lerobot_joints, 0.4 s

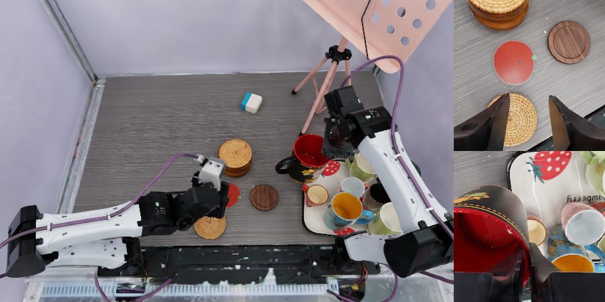R joints 15 74 77 -71 11 25, 247 -256 204, 41 -9 -91, -21 -98 0, 6. L joints -73 60 42 -25 -32 -36, 152 49 149, 69 -44 -58, -46 -88 14, 43. Camera -172 10 951, 50 2 -86, -1 -100 -2
{"right_j1.pos": 14.8, "right_j2.pos": 73.6, "right_j3.pos": 77.1, "right_j4.pos": -71.3, "right_j5.pos": 11.3, "right_j6.pos": 25.5, "right_grip.pos": 7, "left_j1.pos": -73.4, "left_j2.pos": 60.1, "left_j3.pos": 41.9, "left_j4.pos": -24.6, "left_j5.pos": -32.5, "left_j6.pos": -35.5, "left_grip.pos": 49}

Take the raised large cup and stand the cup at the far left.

{"right_j1.pos": 35.3, "right_j2.pos": 74.3, "right_j3.pos": 71.6, "right_j4.pos": -66.1, "right_j5.pos": 16.8, "right_j6.pos": 39.5, "right_grip.pos": 0, "left_j1.pos": -70.1, "left_j2.pos": 52.3, "left_j3.pos": 35.2, "left_j4.pos": -1.1, "left_j5.pos": -10.6, "left_j6.pos": -2.8, "left_grip.pos": 49}
